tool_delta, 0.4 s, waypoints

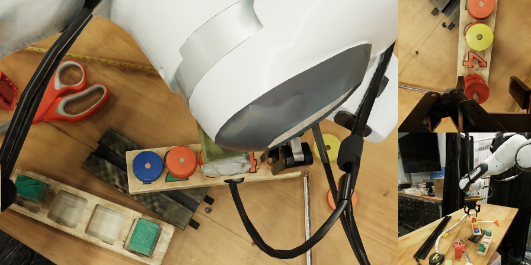R 74 592 163, -10 99 -9, -17 7 98, 54. Camera 677, 0 96 27, 100 0 0

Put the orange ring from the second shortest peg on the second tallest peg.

R573495510501498505499
